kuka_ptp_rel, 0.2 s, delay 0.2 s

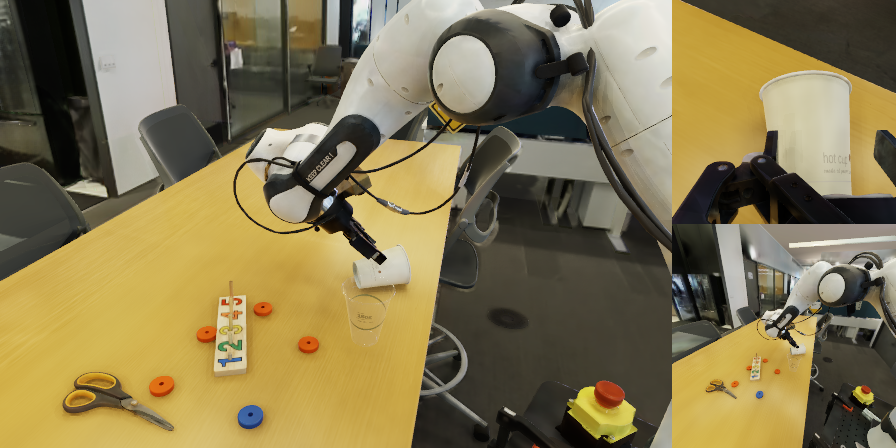R joints -3 43 -5 -87 -36 102 -45, 580 -231 88, -42 -58 -70, -81 58 1, 71. Camera 90 485 555, 58 -69 -43, -75 -66 3

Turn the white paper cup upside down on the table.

PTP_REL {A1 -0.16, A2 0.21, A3 0.03, A4 -0.36, A5 -0.31, A6 1.09, A7 -0.14}
GRIP(70.8)
